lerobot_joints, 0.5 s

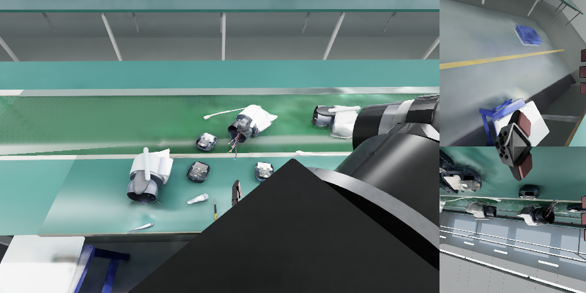R joints 50 -97 -81 -78 -29 -46 -73, 226 -400 104, 48 -30 -83, 82 -19 54, 112, tips -36 85 166, 52 206 224, 49 232 198, 50 252 167. L joints 78 70 120 112 59 -75 136, 462 514 226, 74 -14 -65, -16 -99 4, 117, tips -33 -92 163, 54 -218 212, 49 -244 186, 46 -262 154. Torso joints 12. Base. Head -40 52. Camera 97 -42 908, 48 -40 -78, -64 -77 1
{"right_j1.pos": 50.4, "right_j2.pos": -97.1, "right_j3.pos": -80.9, "right_j4.pos": -78.5, "right_j5.pos": -28.5, "right_j6.pos": -45.7, "right_j7.pos": -73.3, "right_grip.pos": 96, "right_thumb_x.pos": -35.9, "right_thumb_y.pos": 85.2, "right_thumb_z.pos": 166.4, "right_index_x.pos": 51.8, "right_index_y.pos": 206.0, "right_index_z.pos": 223.9, "right_middle_x.pos": 48.6, "right_middle_y.pos": 232.4, "right_middle_z.pos": 198.5, "right_ring_x.pos": 49.8, "right_ring_y.pos": 252.3, "right_ring_z.pos": 167.2, "left_j1.pos": 77.9, "left_j2.pos": 70.1, "left_j3.pos": 119.7, "left_j4.pos": 112.1, "left_j5.pos": 59.3, "left_j6.pos": -75.1, "left_j7.pos": 135.8, "left_grip.pos": 96, "left_thumb_x.pos": -33.4, "left_thumb_y.pos": -92.1, "left_thumb_z.pos": 162.7, "left_index_x.pos": 54.2, "left_index_y.pos": -218.1, "left_index_z.pos": 211.8, "left_middle_x.pos": 49.1, "left_middle_y.pos": -244.3, "left_middle_z.pos": 186.3, "left_ring_x.pos": 46.4, "left_ring_y.pos": -261.6, "left_ring_z.pos": 153.5, "t1.pos": 12.3, "forward.pos": 0.0, "left.pos": 0.0, "turn_left.pos": 0.0, "pan.pos": -40.1, "tilt.pos": 51.7}

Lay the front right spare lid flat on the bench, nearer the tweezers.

{"right_j1.pos": 43.9, "right_j2.pos": -93.5, "right_j3.pos": -75.1, "right_j4.pos": -70.3, "right_j5.pos": -4.3, "right_j6.pos": -68.9, "right_j7.pos": -46.3, "right_grip.pos": 84, "right_thumb_x.pos": -34.2, "right_thumb_y.pos": 86.5, "right_thumb_z.pos": 165.4, "right_index_x.pos": 22.8, "right_index_y.pos": 193.2, "right_index_z.pos": 213.7, "right_middle_x.pos": 18.0, "right_middle_y.pos": 218.7, "right_middle_z.pos": 189.0, "right_ring_x.pos": 20.9, "right_ring_y.pos": 238.9, "right_ring_z.pos": 159.1, "left_j1.pos": 77.9, "left_j2.pos": 70.1, "left_j3.pos": 119.7, "left_j4.pos": 112.1, "left_j5.pos": 59.3, "left_j6.pos": -75.1, "left_j7.pos": 135.8, "left_grip.pos": 96, "left_thumb_x.pos": -33.3, "left_thumb_y.pos": -91.9, "left_thumb_z.pos": 163.3, "left_index_x.pos": 54.7, "left_index_y.pos": -218.3, "left_index_z.pos": 211.9, "left_middle_x.pos": 49.4, "left_middle_y.pos": -244.5, "left_middle_z.pos": 186.4, "left_ring_x.pos": 46.4, "left_ring_y.pos": -261.6, "left_ring_z.pos": 153.5, "t1.pos": 12.3, "forward.pos": 0.0, "left.pos": 0.0, "turn_left.pos": 0.0, "pan.pos": -40.0, "tilt.pos": 51.8}
